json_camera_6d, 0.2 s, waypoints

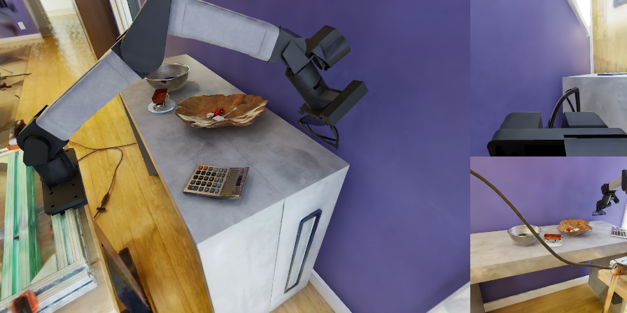R 237 -92 620, 65 57 50, -69 72 8, 3. Camera 433, -4 -77 -64
{"arm": {"position": [0.237, -0.092, 0.620], "rotation": [0.312, 0.402, -0.861, -0.692, 0.717, 0.084], "gripper": 0.003}}

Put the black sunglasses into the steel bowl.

{"arm": {"position": [0.239, -0.119, 0.601], "rotation": [0.299, 0.397, -0.868, -0.658, 0.744, 0.114], "gripper": 0.000}}
